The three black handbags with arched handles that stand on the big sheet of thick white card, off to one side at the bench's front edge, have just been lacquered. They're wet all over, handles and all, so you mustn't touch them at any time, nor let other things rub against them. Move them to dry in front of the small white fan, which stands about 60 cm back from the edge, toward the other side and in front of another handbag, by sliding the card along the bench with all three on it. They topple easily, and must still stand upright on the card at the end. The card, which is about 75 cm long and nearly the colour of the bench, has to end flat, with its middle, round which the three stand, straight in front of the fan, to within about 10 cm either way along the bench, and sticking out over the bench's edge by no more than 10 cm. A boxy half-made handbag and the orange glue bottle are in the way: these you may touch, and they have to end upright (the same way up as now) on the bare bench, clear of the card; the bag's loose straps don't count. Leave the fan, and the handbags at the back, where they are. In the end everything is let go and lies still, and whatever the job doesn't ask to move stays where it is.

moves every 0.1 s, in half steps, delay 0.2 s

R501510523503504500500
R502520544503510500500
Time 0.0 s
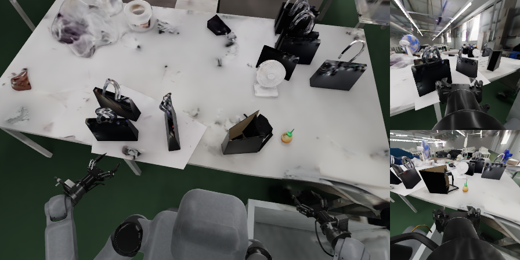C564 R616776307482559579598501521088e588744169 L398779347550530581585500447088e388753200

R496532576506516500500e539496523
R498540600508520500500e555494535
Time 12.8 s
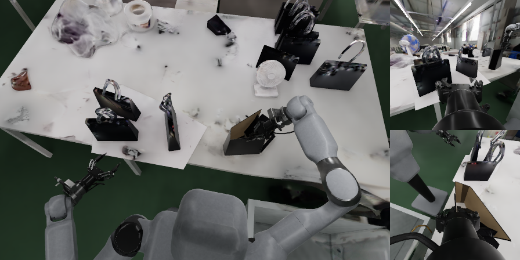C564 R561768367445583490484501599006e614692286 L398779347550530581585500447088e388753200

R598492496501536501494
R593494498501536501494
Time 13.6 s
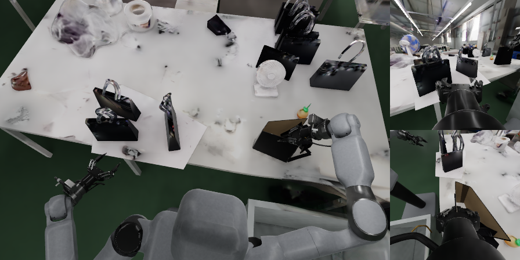C564 R597767366447583518533501594006e625695264 L398779347550530581585500447088e388753200

R599492500503536500494
R599492500503536500494e515528464
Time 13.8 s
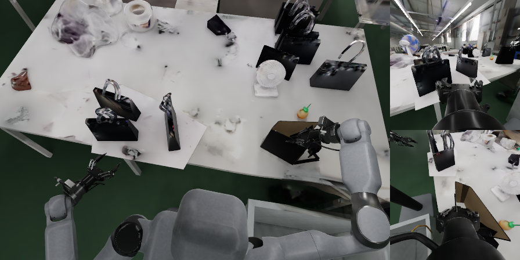C564 R607767366450583524545501589006e626697260 L398779347550530581585500447088e388753200

R600492499501536501494e512528467
R595490502503536503494
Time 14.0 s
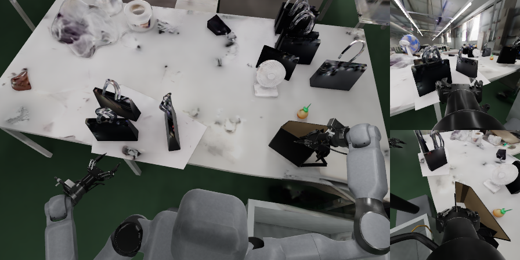C564 R620767365455584532559501581006e628699255 L398779347550530581585500447088e388753200

R598490502503536500494
R600490499501536499494
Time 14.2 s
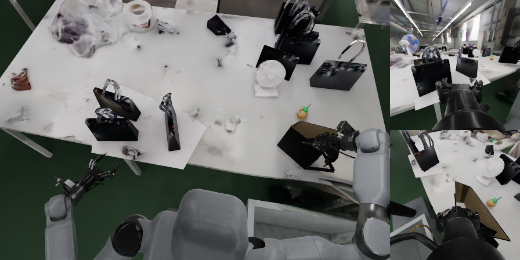C564 R629767365459583538569501572006e629702252 L398779347550530581585500447088e388753200

R600492499501538499494
R599492498503538500494
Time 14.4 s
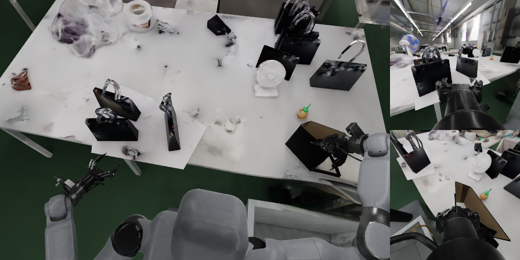C564 R639767365465583543578501563006e630703250 L398779347550530581585500447088e388753200

R599492498503536500495
R599492498503536500494
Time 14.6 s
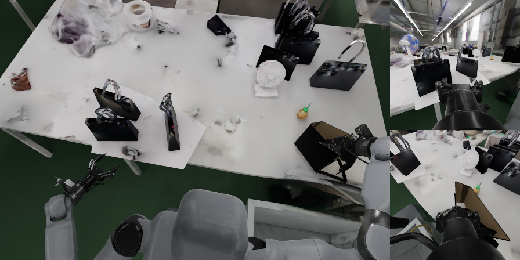C564 R650767364471583547586501551006e630703249 L398779347550530581585500447088e388753200

R602494498503536500495e503514503
R602494495501536499495
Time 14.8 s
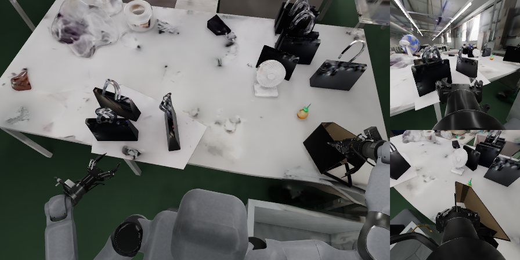C564 R660766364478583551592500540006e630704249 L398779347550530581585500447088e388753200

R602492498501536499494
R598490499503536500494
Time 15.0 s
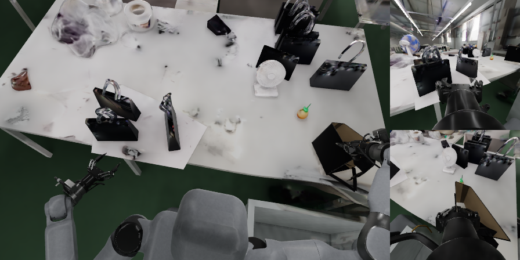C564 R670767363485583553596500527006e630705249 L398779347550530581585500447088e388753200

R599490500503536500494
R600492499501536499495
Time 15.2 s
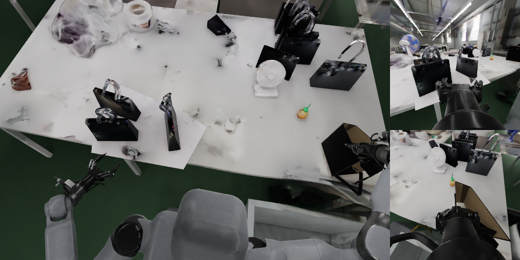C564 R680767363492583555599500514006e630706251 L398779347550530581585500447088e388753200

R590496498501534499494
R579502498501530499495
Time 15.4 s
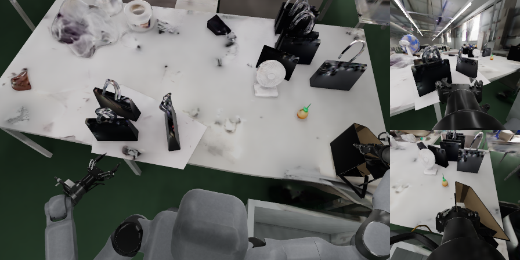C564 R690767363499583555600500501006e630706254 L398779347550530581585500447088e388753200

R558520500501520499495
R542532502501514499495
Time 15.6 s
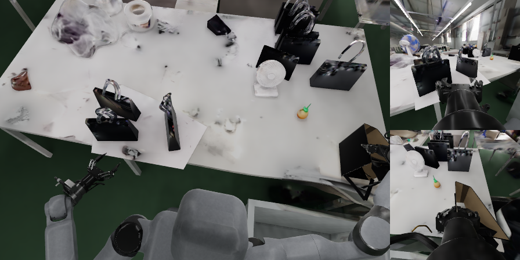C564 R698768362505583555599500490006e629706257 L398779347550530581585500447088e388753200

R521530501501506501495
R509522503
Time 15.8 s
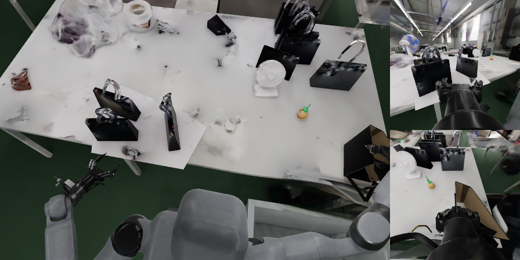C564 R703771362508583555599500485006e629708260 L398779347550530581585500447088e388753200

R502508507
R500500506
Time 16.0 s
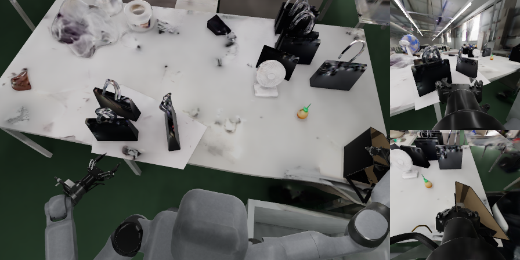C564 R704774362508583555599501484006e629709261 L398779347550530581585500447088e388753200

hold
hold
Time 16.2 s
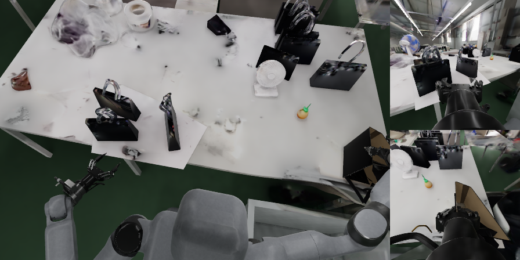C564 R704774362508583555599501484006e629709261 L398779347550530581585500447088e388753200

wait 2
R501496501501500499532 L500500500500500500460
R501496501501500499532 L500500500500500500460
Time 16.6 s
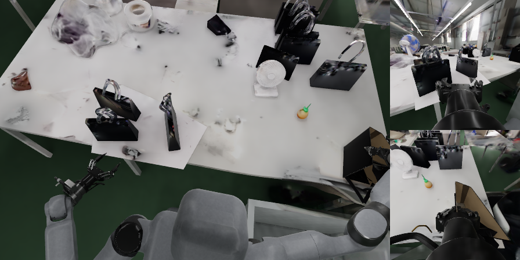C564 R704774362508583555599501484006e629709261 L398779347550530581585500447088e388753200

R499472499500500500526 L497506500502500504460
R500448497499502501509 L494510500506500508477
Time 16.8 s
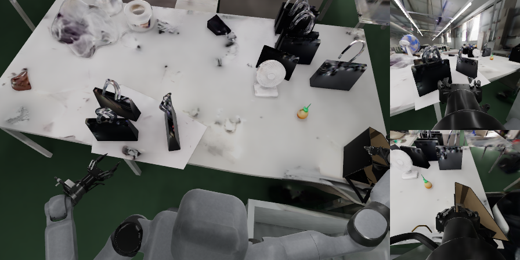C564 R704774363509583556599500484020e629709261 L398779347550530581585500447068e388753200

R476426513503490500500 L490516499510500512488
R451422525507480498500 L486524498512498517500
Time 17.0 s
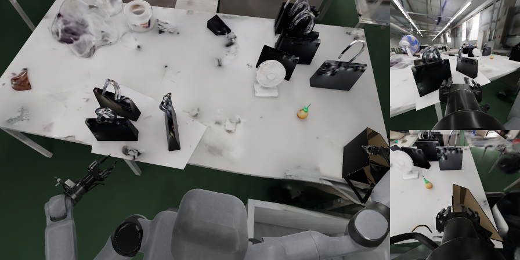C564 R704769362508583555599501484037e629707261 L397780347549530582585504447038e389754200

R419462542513468498500 L484526499512498520500
R392506552514458500500 L487526499513500518500
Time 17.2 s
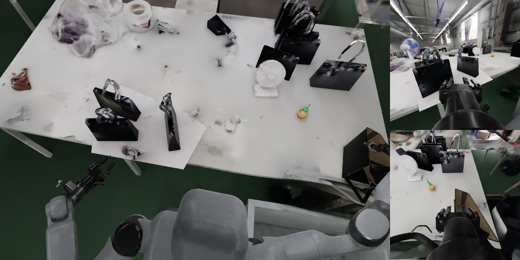C564 R699760365505581558600500491038e629705260 L395782347547529583584512448035e390755200

R384528550511454500500 L486524500512500517500
R381524555513454498500 L484526499512498517500
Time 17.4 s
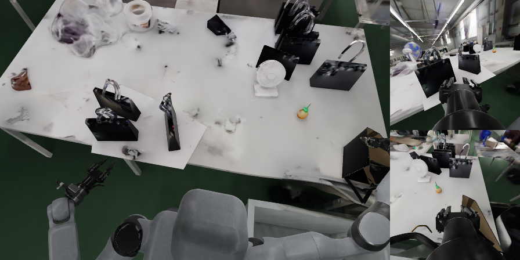C564 R692759369499579562600499502038e629705258 L394784347546529584583519448035e391755199

R381526550514456500500 L486524500513498518500
R381530541514456500500 L487526499512498517500
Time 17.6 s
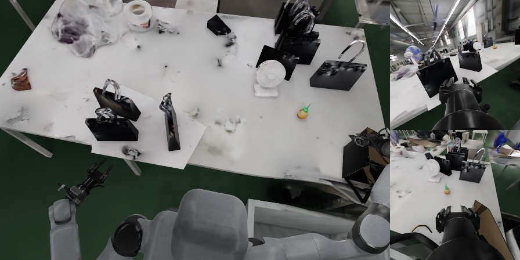C564 R677762376487575565597497523038e629706257 L392786347543528586581530450035e393757199

R376534528517458497500 L489524500512500517500
R369536519521458495500e512540464 L486524500513500518500
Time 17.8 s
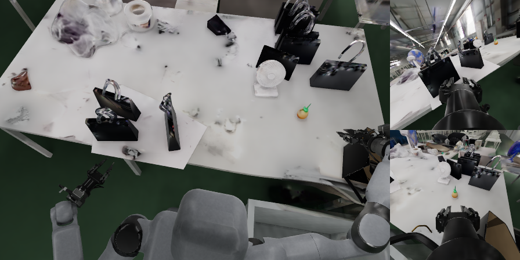C564 R665764381477571566593495538038e630708257 L391789347541527587579537452035e395759198

R363538499522462494500e513548443 L486524500513498518500
R361538489525464494500 L486526500512498517500
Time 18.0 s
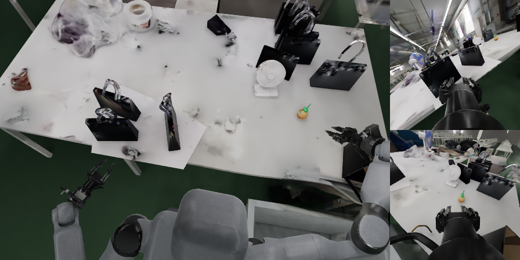C564 R656767383471568567588491547038e630710255 L390790347540526588577544453035e396760198

R359536474527468492500 L489524500512498517500
R363542461527472489500 L487524502513498518500
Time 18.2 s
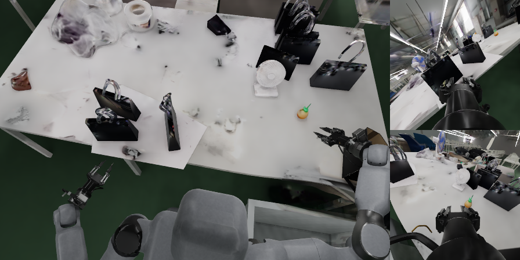C564 R640771382462561570578481559038e632715248 L388793347537524590573553456035e398763198

R364540448528476491500 L489524503513500518500
R363544441528476491500 L489524503512498517500
